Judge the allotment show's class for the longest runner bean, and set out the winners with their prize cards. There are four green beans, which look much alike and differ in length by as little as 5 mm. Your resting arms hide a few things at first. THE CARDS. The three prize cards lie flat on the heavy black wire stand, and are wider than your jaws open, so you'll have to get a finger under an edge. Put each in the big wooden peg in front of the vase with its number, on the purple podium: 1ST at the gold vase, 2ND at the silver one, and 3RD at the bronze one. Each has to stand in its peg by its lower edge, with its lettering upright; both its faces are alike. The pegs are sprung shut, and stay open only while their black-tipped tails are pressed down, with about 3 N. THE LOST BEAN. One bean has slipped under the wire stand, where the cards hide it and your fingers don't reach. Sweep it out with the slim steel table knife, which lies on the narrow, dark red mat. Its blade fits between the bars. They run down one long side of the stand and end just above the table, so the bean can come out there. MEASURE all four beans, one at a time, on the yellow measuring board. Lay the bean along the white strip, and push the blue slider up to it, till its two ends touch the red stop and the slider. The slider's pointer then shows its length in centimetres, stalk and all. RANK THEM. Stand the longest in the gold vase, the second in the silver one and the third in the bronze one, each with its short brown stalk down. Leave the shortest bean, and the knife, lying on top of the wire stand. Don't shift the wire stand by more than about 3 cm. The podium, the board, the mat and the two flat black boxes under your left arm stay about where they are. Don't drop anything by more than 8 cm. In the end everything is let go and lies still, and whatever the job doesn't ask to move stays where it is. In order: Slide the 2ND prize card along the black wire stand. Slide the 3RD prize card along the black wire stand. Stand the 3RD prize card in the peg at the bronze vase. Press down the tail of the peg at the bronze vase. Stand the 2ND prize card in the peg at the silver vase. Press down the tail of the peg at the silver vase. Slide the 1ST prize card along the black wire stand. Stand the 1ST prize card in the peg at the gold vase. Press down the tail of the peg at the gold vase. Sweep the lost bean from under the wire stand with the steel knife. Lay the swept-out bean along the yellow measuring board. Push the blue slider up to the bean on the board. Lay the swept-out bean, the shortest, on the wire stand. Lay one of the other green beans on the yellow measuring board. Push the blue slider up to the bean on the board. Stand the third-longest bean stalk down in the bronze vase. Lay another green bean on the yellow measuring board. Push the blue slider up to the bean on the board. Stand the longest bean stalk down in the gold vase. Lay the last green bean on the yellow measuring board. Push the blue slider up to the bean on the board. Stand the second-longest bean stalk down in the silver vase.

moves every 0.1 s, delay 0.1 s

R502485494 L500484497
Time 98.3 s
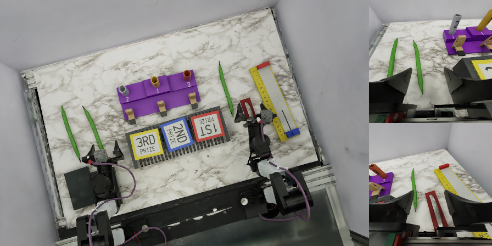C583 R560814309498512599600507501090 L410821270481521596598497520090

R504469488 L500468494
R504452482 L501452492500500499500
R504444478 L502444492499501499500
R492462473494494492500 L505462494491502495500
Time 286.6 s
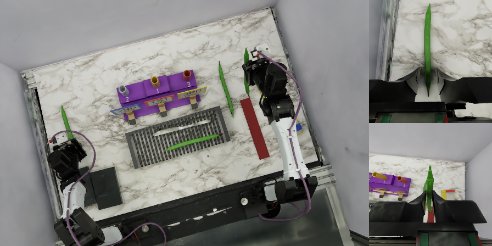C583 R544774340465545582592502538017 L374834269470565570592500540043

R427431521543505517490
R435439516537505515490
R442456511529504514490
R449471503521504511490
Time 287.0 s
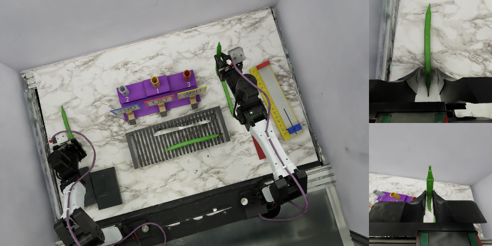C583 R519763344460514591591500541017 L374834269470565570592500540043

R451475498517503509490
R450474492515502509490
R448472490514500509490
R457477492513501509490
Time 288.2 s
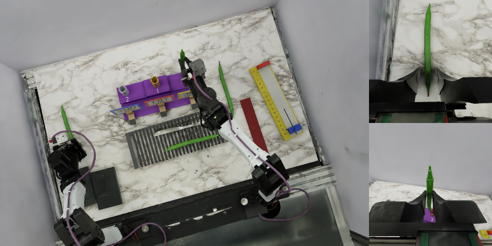C583 R490766342458500591591500542017 L374834269470565570592500540043

R501484498506501504490
R501488497504500502490
R500492497
R500495497
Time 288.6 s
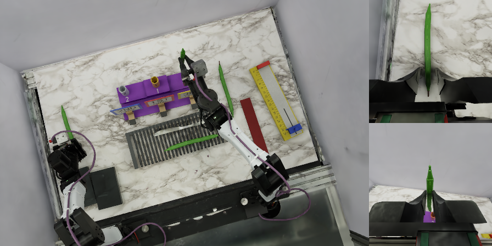C583 R490763342460494591591501541017 L374834269470565570592500540043

R501496498
R501496498
R501496498
R501495498
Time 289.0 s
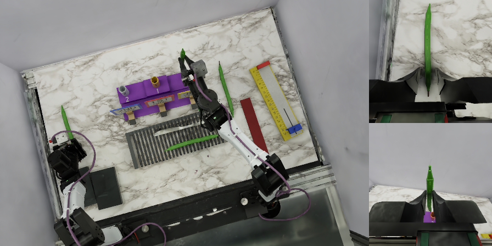C583 R490763342460493591591501541017 L374834269470565570592500540043

R501495498
R501496498
hold
R500502500
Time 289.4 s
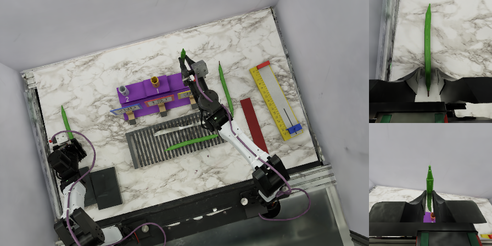C583 R491761341460492591591501541017 L374834269470565570592500540043

R499504501
R499505501
R499505501
R501508501
R504512502
R506515503
R508514503
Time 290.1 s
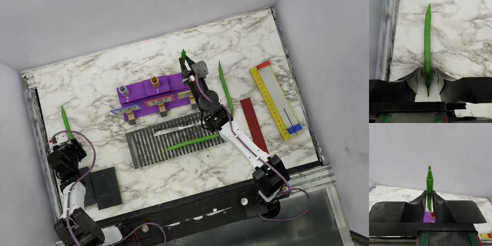C583 R491763341460494591591501541017 L374834269470565570592500540043

R508509504
R508506504503500502490
R508505505504500503490
R507506506504501503490
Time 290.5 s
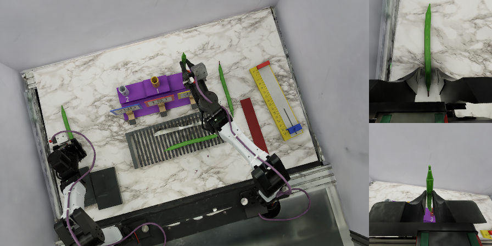C583 R491768340459497591591500541017 L374834269470565570592500540043

R505508505503500503490
R503511505503500503490
R503514506502500502490
R503517507
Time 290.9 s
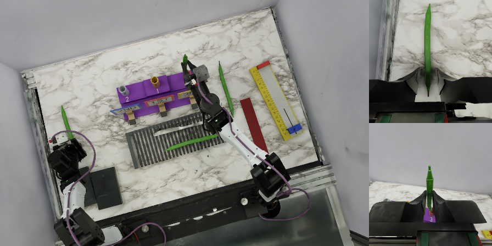C583 R493771340459495591591500541017 L374834269470565570592500540043

R503523508
R503529509
R502532509
R502532509
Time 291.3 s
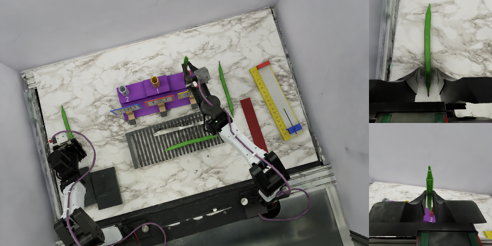C583 R493774339459493591591501541017 L374834269470565570592500540043

R502528508
R501525508
R501525508
R501527508
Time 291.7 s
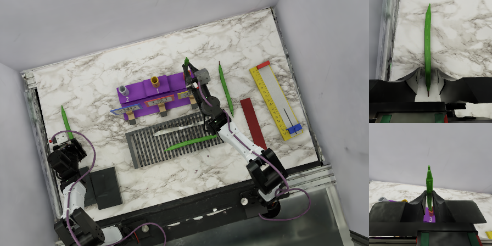C583 R494777340459492591591500541017 L374834269470565570592500540043

R501528507
R501525507
R501520506
R501517506
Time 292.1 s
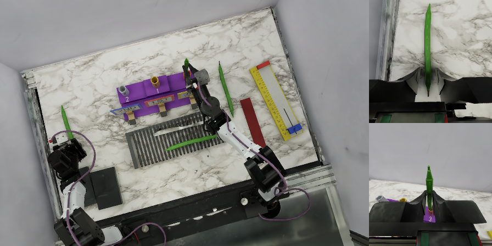C583 R494781340459492591591500541017 L374834269470565570592500540043

R501516506
R501516506
R501516507
R501515506
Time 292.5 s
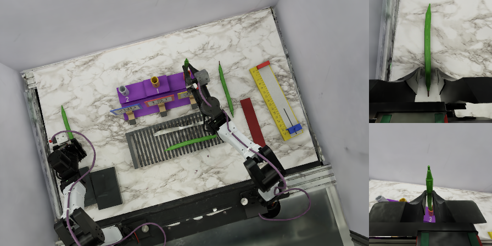C583 R494782340459492591591500541017 L374834269470565570592500540043

R501510504
R501502501
R500498500
hold
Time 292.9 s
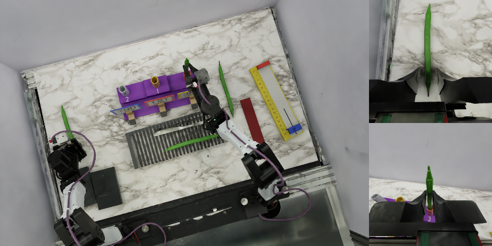C583 R494785342459493591591500541017 L374834269470565570592500540043

hold
hold
hold
R500499500501500500531 L500500500500500500460
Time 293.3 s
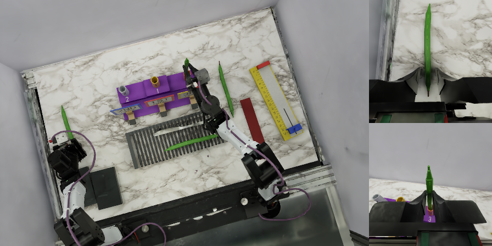C583 R494785342459493591591501541017 L374834269470565570592500540043

R500499500501500500531 L500500500500500500460
R500499500501500500527 L500501500500499500469
L500501500500499500484
R500502500 L500501500500499500484
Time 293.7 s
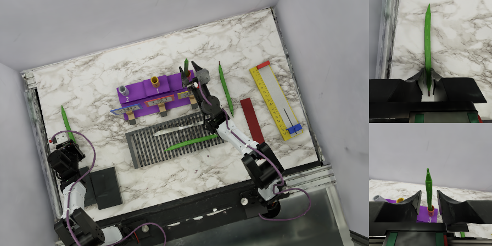C583 R494784342459492591591501541046 L374834269470565570592499540016

R500503500 L499501500500499500484
R500503500
R500503500
R500503500
R506498486 L500483498
R513493471 L501465495
R519485457499501500500 L506446490500501501490
R521461450502502503500 L509428490502503502490
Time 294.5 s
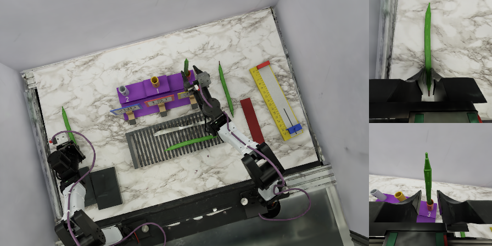C583 R497791338459498591591500541046 L376832267471568568592499540016

R517445448497505508500 L520427487505508505490
R511450445490509510500 L532435482506512507490
R506468450479512510500 L546451474504517507490
R505488456471515509500 L556466468502520506490
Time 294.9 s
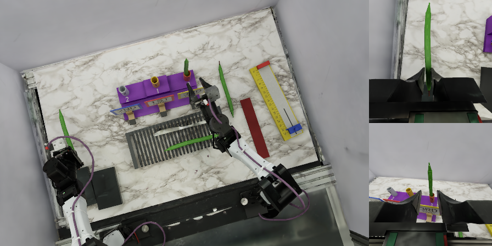C583 R501777322461496592592507539046 L380813261471565570593501537016

R505503463466517508500 L561473467501522506490
R506503467465519508500 L560474467501522506490
R506502464465519508500 L560473469502522507490
R508500461466519508500 L560474469502522506490
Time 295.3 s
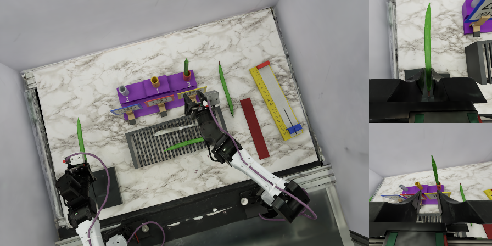C583 R498775312470520593594524525046 L397805249480563575598507521016

R508503458466520509500 L564479473501524506490
R507510455465520508500 L565483476500524507490
R505521452462521507500 L567489485499525507490
R503531450460521505500 L564492492500524509490
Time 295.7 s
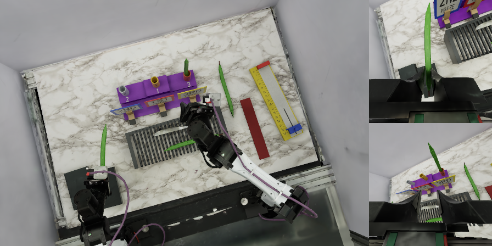C583 R495771302478544587591541503046 L418797241495560580599512496016

R502537446459521505500 L560495501501522509490
R501537443459520506500 L557493509503520509490
R499534441459520507500 L556490516505519509490
R497530440460520508500 L556487521507519508490
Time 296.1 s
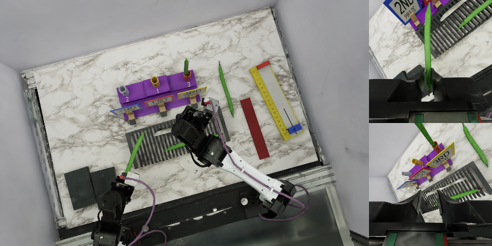C583 R492778293486568572587544476046 L438798238513563576593519469016

R496526442462519508500 L555484528509517506490
R495523444464517507500 L555477533513515503490
R499513458474513504500 L549475536515510499490
R501504472484508502500 L545476537515506497490
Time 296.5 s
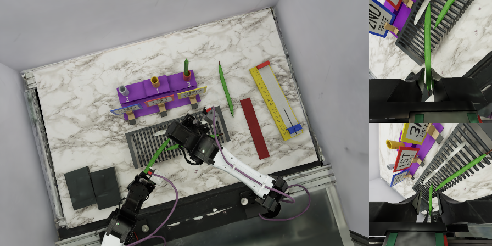C583 R489789278488590543575536445046 L456805240523571566580526445016

R504497482491505500500 L540481538514502496490
R505494487496502499500 L539484538514500495490
R505494489497501498500 L531479533513499493490
R506494491498501497500 L522473527513498492490
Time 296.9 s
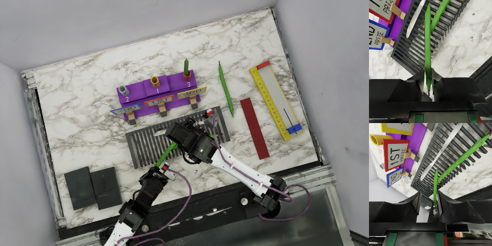C583 R488790275487593534571533438046 L465809245523571566576530442016

R504502494 L515469522512498492490
R502513498 L513470519512499492490
R500523502 L513471518511499493490
R499531504 L513472516510500493490
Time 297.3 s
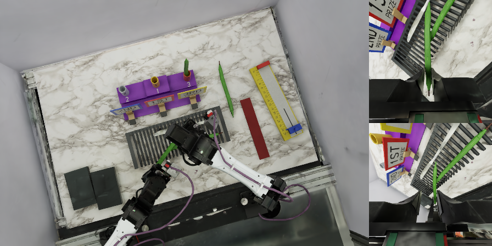C583 R488789273488593534571532437046 L467808247523569568577530443016

R496535506 L512475514509500494490
R494534508 L509482510507500495490
R493533509 L505491505504500497490
R493532510 L501497502
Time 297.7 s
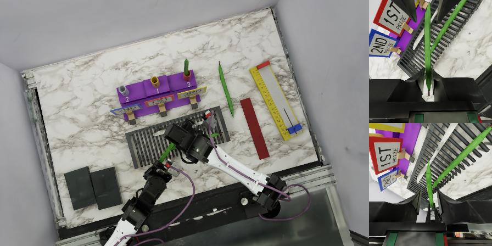C583 R487797273490594532571529436046 L470802251527562573578530446016

R495525509
R497517507
R499511505 L499501498
R501508504 L499501498
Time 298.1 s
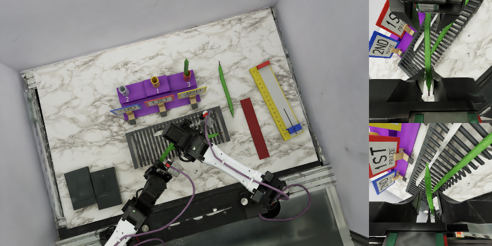C583 R485802275489594533571530436046 L470802252527561574579530446016

R503509504 L499501499
R503509503 L499501499
R503508502 L499502499
R502505501 L499502499
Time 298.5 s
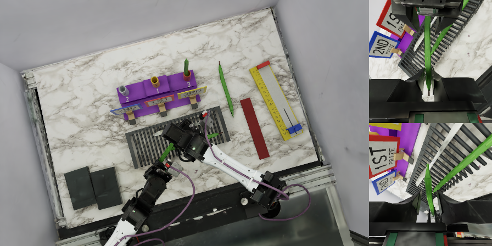C583 R485803275489594533571531437046 L470802252527561574579530446016

R501503501 L499502499
R501502501 L499502499
R501501501 L499502499
R501501501 L499502499
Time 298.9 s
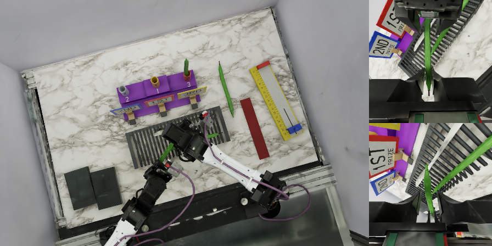C583 R485804275489594533571530437046 L470802252527561574579530446016

L499502499
L499502499
L499502499
L499502499
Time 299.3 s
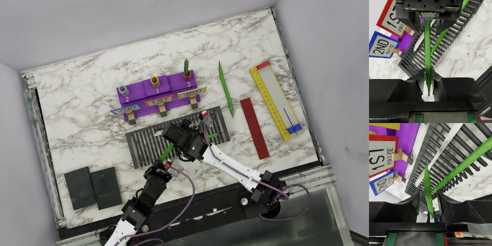C583 R485805275489594533572530437046 L470801252527561574579530446016

L499502499
L499502499
L499502499
L499502499
R500499502501500500486 L499502499
R498498503501500500486 L499502499
R498498503501500500460 L499502499
R498498503501500500467 L499502499
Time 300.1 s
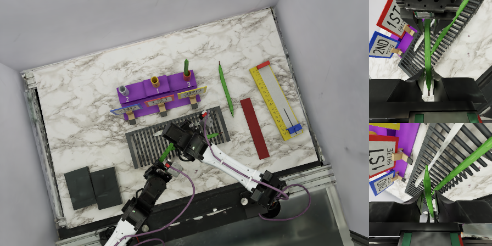C583 R485805275489594533572530437033 L470801252527561574579530446016

R499497502501500500479
R499496502501500500485
R500496502501500500485
R500496501501500500485
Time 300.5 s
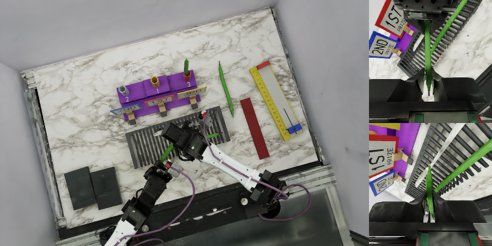C583 R485805275489594533572530437017 L470802251528561574579530446016

R500497501
R500497501
R500497501
R500498501 L499502499
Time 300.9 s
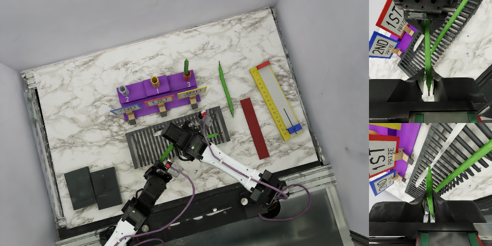C583 R485805275489594533572530438017 L470801251528561574579530446016

L499502499
L499502499
L499502499
L499502499
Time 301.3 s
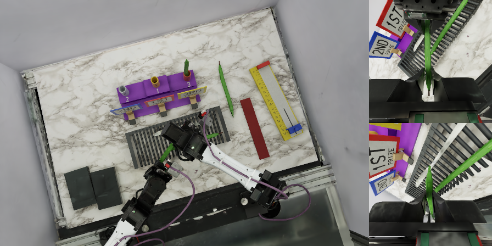C583 R485804275489594533572530438017 L470801251528561574579530446016

L499502499
L499502499
L498502499
L498502499
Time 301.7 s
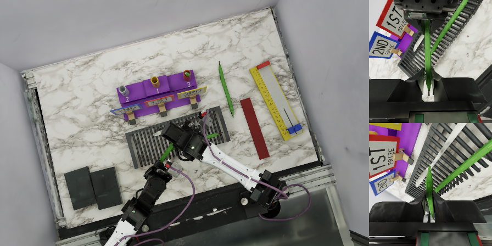C583 R485804275489594533572530438017 L470801251528561574579530446016

L498502499
L499502499
L499502499
L499501499499500501528
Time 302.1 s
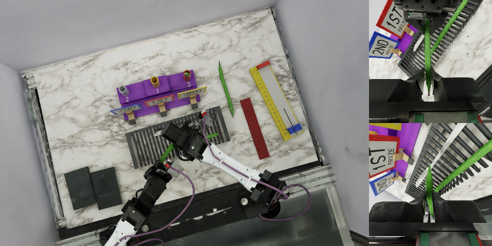C583 R485804275489594533572530438017 L470801251528561574579530446016

L498502499499500501528
L499501499499500501526
R498499498 L502498501
R498499497 L505495503
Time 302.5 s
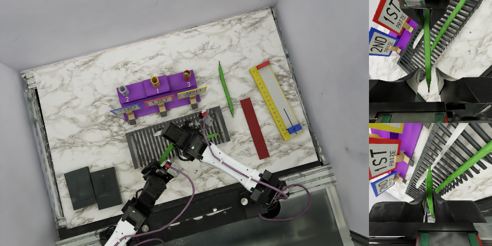C583 R485804276491593535572530438017 L469803250526563573578531446043

R498499497 L505494504502501498500
R498499497 L505494504502501498500
R498499497 L505494504502501498500
R498499497 L504494504502501498500
R498499497 L502480498
R498499498 L500466492
R499499498 L497451488503502495507
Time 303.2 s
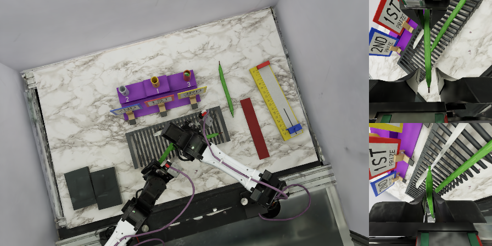C583 R485804276490593534572530438017 L469802250526563573578531446043

R499499499 L495443485504503493507
R513497507 L494448487506508486505
R527495515 L494455490506514480500
R542493523501497499490 L495462496508518475500
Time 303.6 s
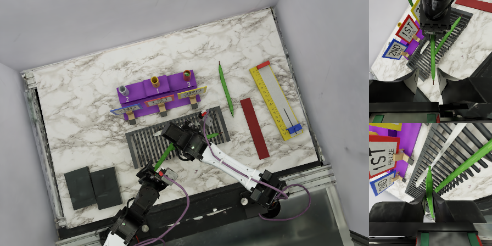C583 R485804276490594533572530438017 L469786249532554577580529447049

R553492525502492497490 L502464498510522471500
R560492527504482493490 L512465498513527469500
R565494527505472489490 L517465498514529468500
R570497528505465486490 L518461497514529468500
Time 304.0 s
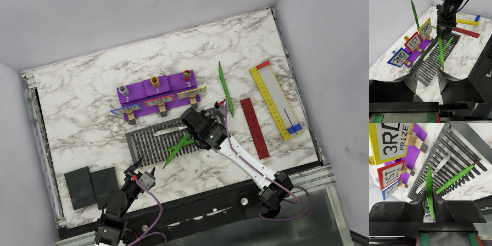C583 R502800286490594534574530439017 L461774251553533578580512441049

R573498528506461484490 L519457495515529468500
R573499528505459484490 L518466493511523477500
R573499528505458484490 L517479491507518486500
R571502530505459484490 L514488489503512493500
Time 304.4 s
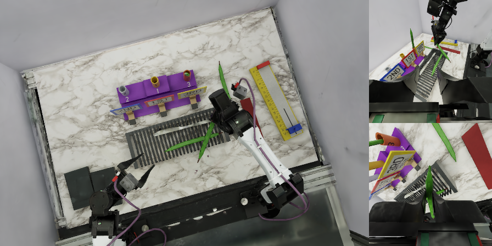C583 R524798297492593535590522463017 L463764253571506570570501429049

R569503533505460486490 L509496491501508496500
R563505536504463488490 L506503494498505497500
R558507541504466490490 L504506495497504498500
R554515544501469491490 L503507497497503499500
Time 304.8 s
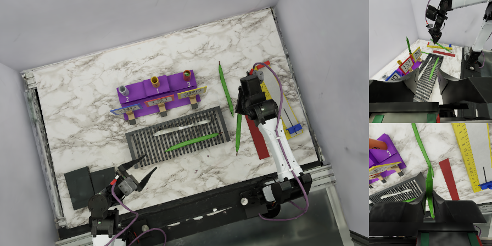C583 R545797304493593536598512487017 L465760252576500565565502424049

R552522544499470491490 L501505499
R552525544498472492490 L501504500
R552525543498474493490 L500503501
R550526539497476494490 L500503501
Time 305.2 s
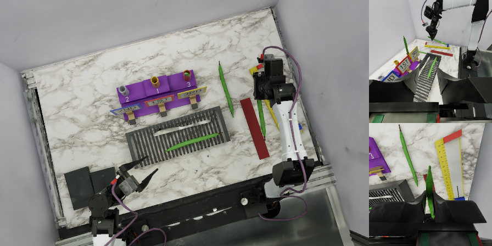C583 R565801320492593535599504511017 L466761250578500563563499422049

R548528535496477495490 L499501501
R540534525493481496490
R533539515491485496490
R522543505490489497490
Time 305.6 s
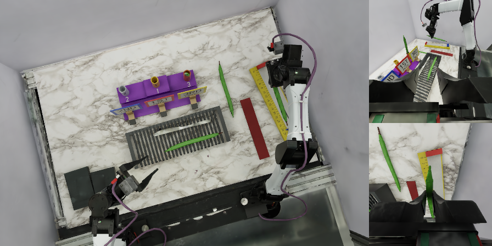C583 R581808332492594532597499525017 L466762250578501563563499422049

R514544500489492498490
R507542499490494498490
R504541500491495498490
R503531499493496498490
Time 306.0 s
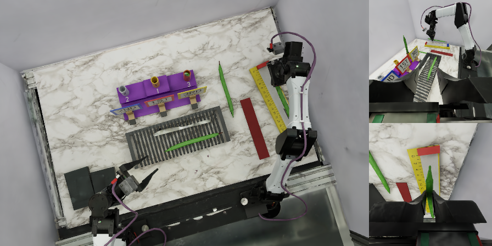C583 R585818333492597523595500531017 L466762250578501563563499422049

R503520499495497498490
R503512500498497498490
R503508500498498498490
R503508499498498498490
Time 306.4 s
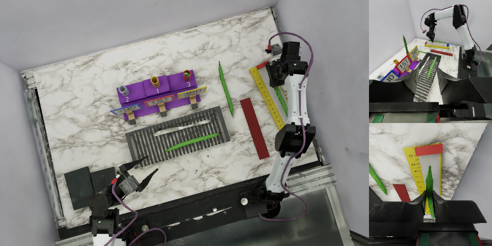C583 R585823333492598520595501532017 L466762250578501563563498422049

R503508499498498498490
R502509499498498498490
R502508499
R501506499
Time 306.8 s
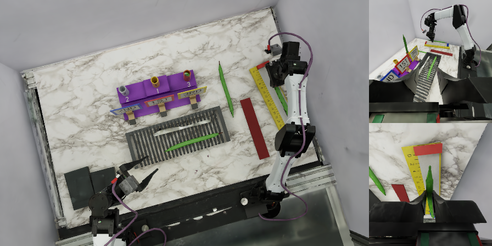C583 R586824333493598519594500533017 L466762250578501563563498422049

R501503500
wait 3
R500504500
R500508501
R501512501
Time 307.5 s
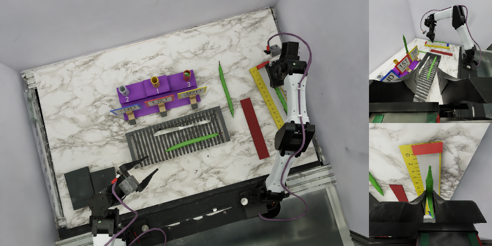C583 R586825333494598518594500533017 L466762250578501563563498422049

R501517500
R501521498
R500522498
R500517499
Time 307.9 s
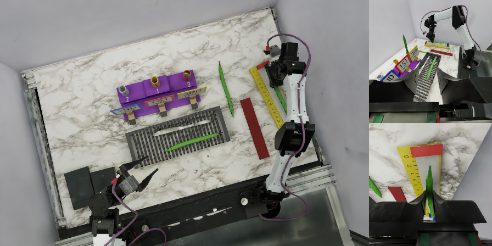C583 R586827333494598519594500534017 L466762250578501563563498422049

R500512499
R500508499500500500517
R500507498500500500517
R500506497499500500515
